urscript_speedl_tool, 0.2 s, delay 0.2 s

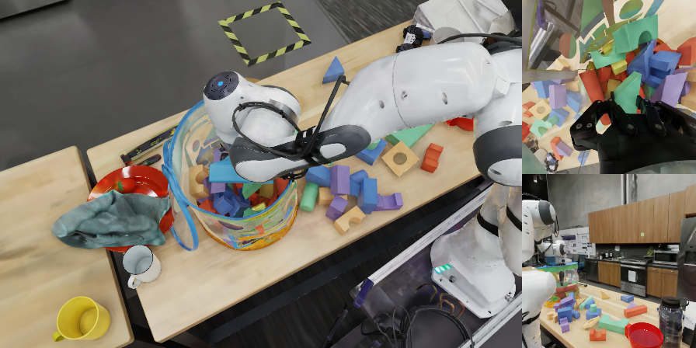R -14 895 443, 17 98 -6, -98 18 11, 46. Camera 1030, 0 89 45, 100 0 0

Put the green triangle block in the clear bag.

speedl(in_tool([-0.001, -0.005, -0.002, 0.00, 0.00, 0.00]), a=5)
rq_move(65)
